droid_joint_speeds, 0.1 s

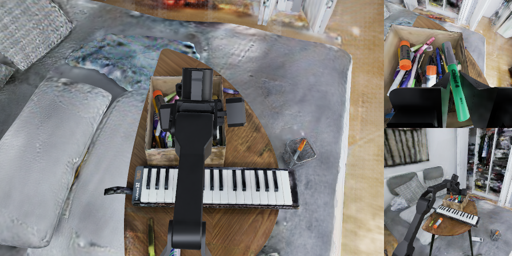R joints 4 138 130 -38 6 -8, 634 30 153, 71 -5 -71, 10 -98 17, 14. Camera 152 -6 802, 55 8 -83, 13 -99 -1

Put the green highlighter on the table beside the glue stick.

[0.05, -0.63, -0.95, 0.01, 0.24, 0.68, 0.88]
